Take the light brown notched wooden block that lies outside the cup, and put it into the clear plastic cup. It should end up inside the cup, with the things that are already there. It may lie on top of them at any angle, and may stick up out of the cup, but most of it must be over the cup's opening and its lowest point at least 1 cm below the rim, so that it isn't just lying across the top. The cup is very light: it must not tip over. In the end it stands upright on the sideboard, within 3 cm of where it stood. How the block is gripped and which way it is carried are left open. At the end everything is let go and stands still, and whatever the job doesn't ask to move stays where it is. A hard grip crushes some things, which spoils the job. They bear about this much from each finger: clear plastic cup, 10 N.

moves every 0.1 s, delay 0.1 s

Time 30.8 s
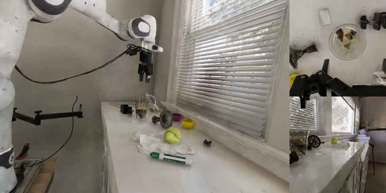C507 R500512477501600501460499592088e411447394

hold
R502501501
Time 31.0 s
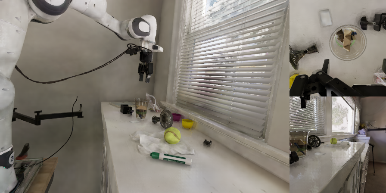C507 R500512476500600500460500592088e412447394

R502501501
hold
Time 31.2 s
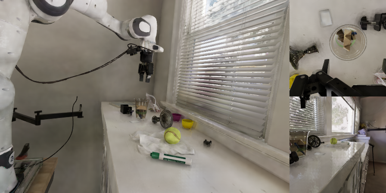C507 R501512477500600500460500592088e412447395

hold
hold
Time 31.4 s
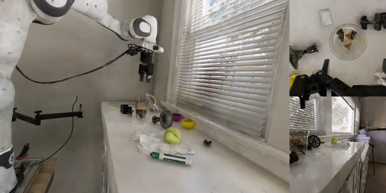C507 R501513477500600500460500592088e413447395

hold
hold
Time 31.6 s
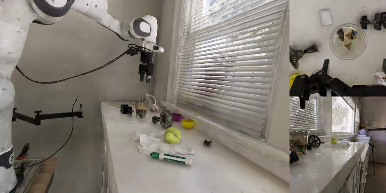C507 R501513477500600500460500592088e413448395

hold
hold
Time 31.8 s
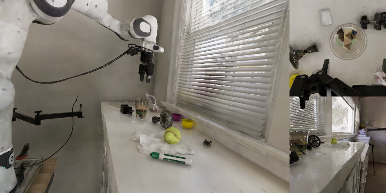C507 R501513477500600500460500592088e413448395

hold
hold
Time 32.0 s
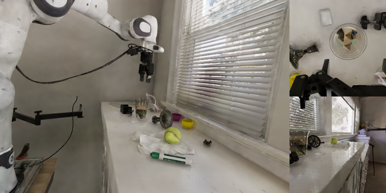C507 R501513477500600500460500592088e413448395

hold
hold
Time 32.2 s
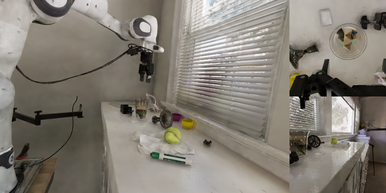C507 R501513477500600500460500592088e413448395

hold
hold
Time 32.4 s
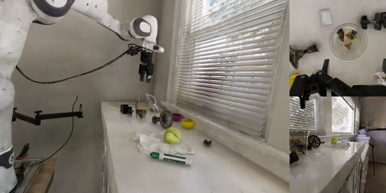C507 R501513477500600500460500592088e413448395

hold
hold
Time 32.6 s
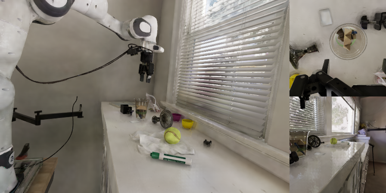C507 R501513477500600500460500592088e413448395

done
